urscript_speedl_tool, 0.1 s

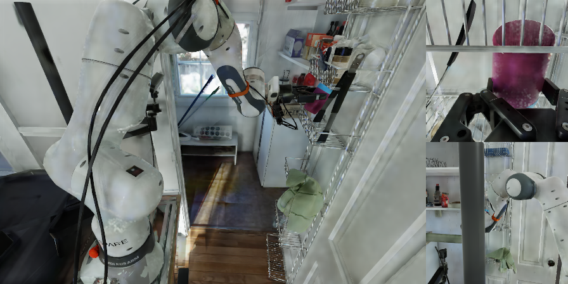R 425 226 716, 98 -9 -19, 19 0 98, 73. Camera 592, 0 53 85, 100 0 0

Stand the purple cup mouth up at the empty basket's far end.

speedl(in_tool([0.002, 0.012, 0.021, -0.07, -0.20, -0.01]), a=5)
rq_move(161)
